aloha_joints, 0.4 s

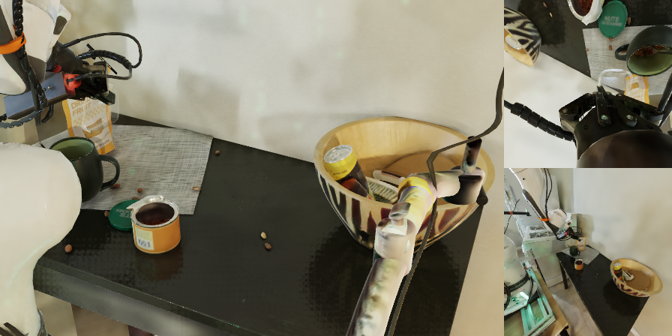R joints 17 -1 4 -142 -81 145 81, 532 117 218, 60 -38 -71, 2 89 -46, 3. Camera -431 -441 761, 81 24 -54, 28 -96 0
[0.296, -0.010, 0.066, -2.481, -1.413, 2.534, 1.414, 0.03]

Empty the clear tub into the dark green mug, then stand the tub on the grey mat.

[0.140, 0.245, 0.053, -2.206, -0.528, 2.596, 0.724, 0.00]
